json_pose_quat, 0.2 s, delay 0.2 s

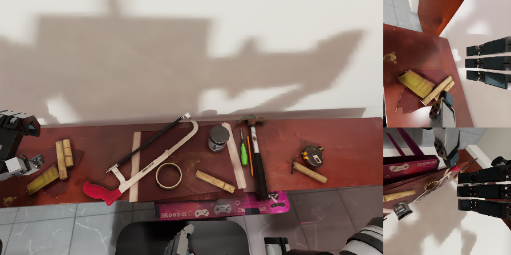R 223 21 103, 85 29 -45, -30 -44 -85, 28, tips -111 -68 128, -100 -101 128, -76 -118 128, -53 -137 120. L 486 463 124, 16 14 -98, 83 52 21, 65, tips -112 58 136, -124 131 137, -98 149 137, -75 170 129. Base. Camera 226 22 734, 49 -6 -87, -2 -100 6
{"right": {"position": [0.223, 0.021, 0.103], "rotation": [0.373, -0.762, 0.378, -0.372], "gripper": 0.028, "thumb": [-0.111, -0.068, 0.128], "index": [-0.100, -0.101, 0.128], "middle": [-0.076, -0.118, 0.128], "ring": [-0.053, -0.137, 0.120]}, "left": {"position": [0.486, 0.463, 0.124], "rotation": [0.037, 0.478, 0.872, 0.101], "gripper": 0.065, "thumb": [-0.112, 0.058, 0.136], "index": [-0.124, 0.131, 0.137], "middle": [-0.098, 0.149, 0.137], "ring": [-0.075, 0.170, 0.129]}, "base": [0.000, 0.000, 0.000]}

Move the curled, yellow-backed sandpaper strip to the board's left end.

{"right": {"rotation": [0.374, -0.761, 0.378, -0.372], "gripper": 0.027, "thumb": [-0.112, -0.069, 0.128]}, "left": {"position": [0.441, 0.481, 0.064], "rotation": [0.002, 0.389, 0.921, 0.001], "gripper": 0.064, "thumb": [-0.111, 0.058, 0.136], "index": [-0.123, 0.131, 0.137], "middle": [-0.097, 0.149, 0.137], "ring": [-0.074, 0.169, 0.129]}}
